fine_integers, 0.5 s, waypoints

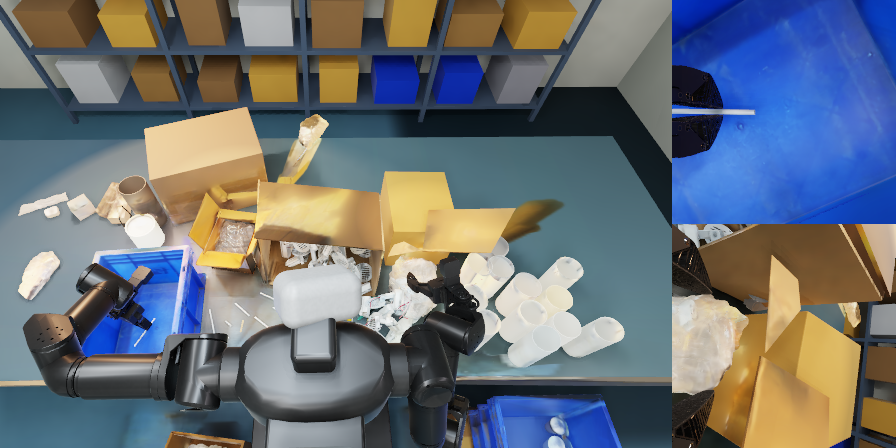R 385 -342 216, 81 19 -56, 26 -96 5, 92. L 272 586 39, -3 -4 -100, -41 -91 5, 4. Camera -189 -20 1315, 56 -3 -82, -3 -100 2
38461,-34235,21613,-26789,-3867,-14278,9240,27206,58556,3875,30247,-6516,-360,420

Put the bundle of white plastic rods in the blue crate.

38461,-34235,21613,-26789,-3867,-14278,9240,27138,58640,3579,30247,-6515,-376,0
